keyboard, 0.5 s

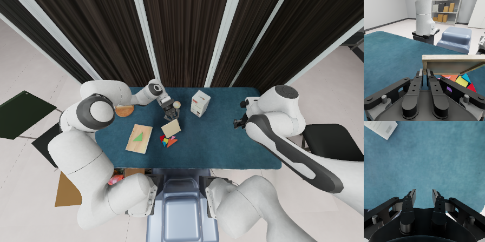R 346 634 243, 0 100 0, 100 0 3, 36. L -36 770 328, 48 45 -75, -84 2 -53, 7. Camera 879, 0 92 40, 100 0 0

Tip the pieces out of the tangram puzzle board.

L> d29 r7 s3 i17 j11 x7
